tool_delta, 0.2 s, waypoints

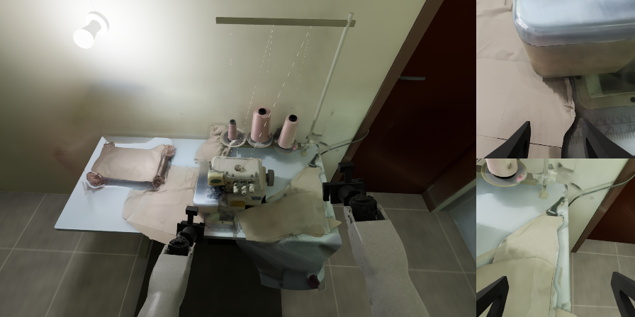R 358 731 430, 8 63 77, 99 -15 2, 89. L -168 929 359, 10 70 70, 99 0 -15, 44. Base. Camera 982, 0 80 60, 100 0 0

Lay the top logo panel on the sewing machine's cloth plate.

L497501502500500500501 B500500500
